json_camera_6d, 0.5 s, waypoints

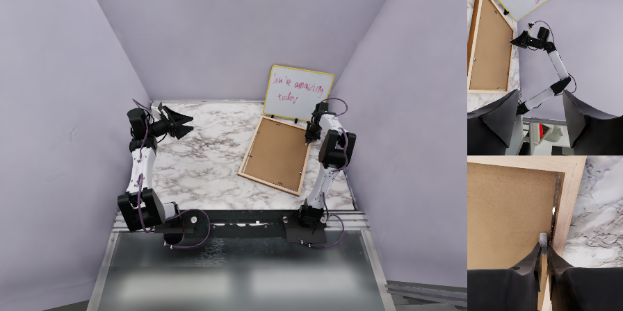R 426 -87 1120, 6 22 97, 96 25 -12, 9. L -183 -136 803, 78 -47 41, 14 -50 -85, 59. Camera 959, 1 -49 -87
{"right": {"position": [0.426, -0.087, 1.120], "rotation": [0.267, -0.943, 0.197, 0.962, 0.247, -0.118], "gripper": 0.009}, "left": {"position": [-0.183, -0.136, 0.803], "rotation": [-0.607, -0.724, 0.327, 0.143, -0.505, -0.851], "gripper": 0.059}}

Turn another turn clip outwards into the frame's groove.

{"right": {"position": [0.419, -0.084, 1.118], "rotation": [0.154, -0.958, 0.241, 0.988, 0.142, -0.066], "gripper": 0.000}, "left": {"position": [-0.183, -0.136, 0.803], "rotation": [-0.607, -0.724, 0.329, 0.142, -0.506, -0.851], "gripper": 0.060}}
